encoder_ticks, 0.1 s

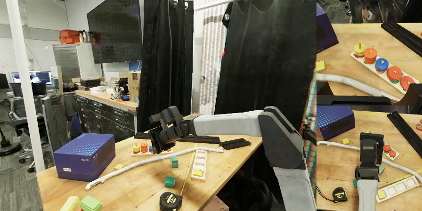R joints 4 109 93 -18 6 4, 533 18 68, 83 -6 -56, -6 -100 1, 46. Camera 66 440 447, 71 -66 -25, -69 -73 -4
2089,3284,3105,1838,2120,2089,46

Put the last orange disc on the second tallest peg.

2082,3228,3053,1874,2105,2079,46
